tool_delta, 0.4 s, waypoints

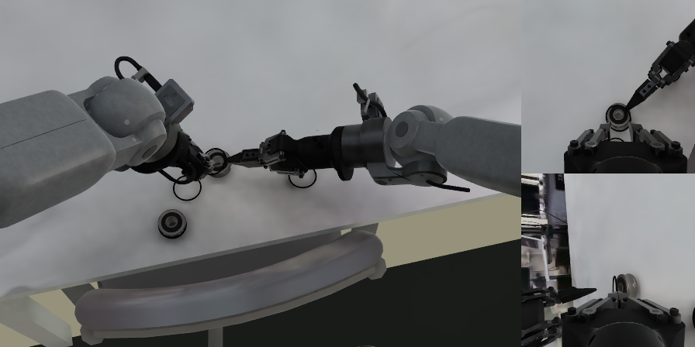R -46 1053 427, -90 42 8, 42 91 -4, 1. L -83 1026 417, 27 93 25, 68 0 -73, 28. Camera 1093, 0 93 36, 100 0 0

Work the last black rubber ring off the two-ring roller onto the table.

R502490495500501500499 L503500493500501500501
